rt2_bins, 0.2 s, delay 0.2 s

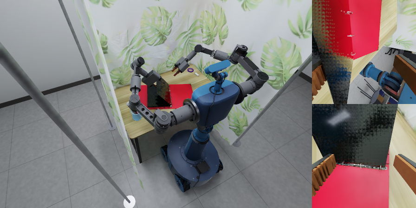R 507 -4 218, 9 69 -72, 95 -28 -15, 68. L 434 179 206, -25 -65 -72, -29 -66 70, 68. Camera -444 649 1166, 57 -28 -78, -44 -90 0

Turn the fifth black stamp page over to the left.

0 127 125 127 127 131 131 0 130 134 121 127 126 129 0
